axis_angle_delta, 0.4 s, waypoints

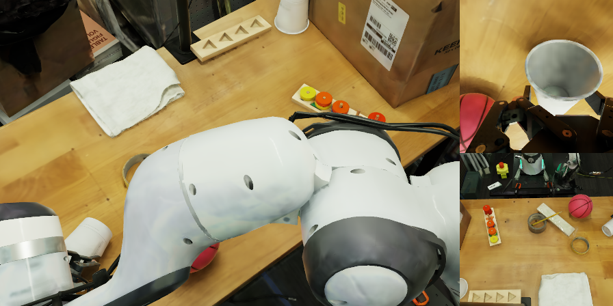R 532 425 53, 23 -45 -86, 87 49 -2, 75. Camera 95 401 876, 46 -32 -83, -57 -82 0

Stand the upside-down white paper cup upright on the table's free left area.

position: 0.5 0.4 2.2; rotation: 0.91 0.40 0.02 9.3; gripper: 7.4
